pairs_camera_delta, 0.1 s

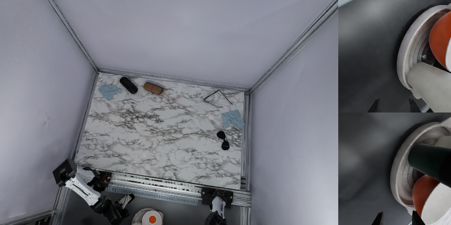R -27 739 1188, -43 0 90, -72 -61 -34, 31. L -251 598 1235, 40 53 75, 73 31 -61, 31. Camera 1439, 1 -30 -96

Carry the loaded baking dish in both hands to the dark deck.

R: position x=+1 y=+1 z=+4 rotation rx=+0.6 ry=+0.4 rz=-0.5 grip=-1 | L: position x=+2 y=+0 z=+0 rotation rx=+0.1 ry=+0.1 rz=-0.2 grip=-1
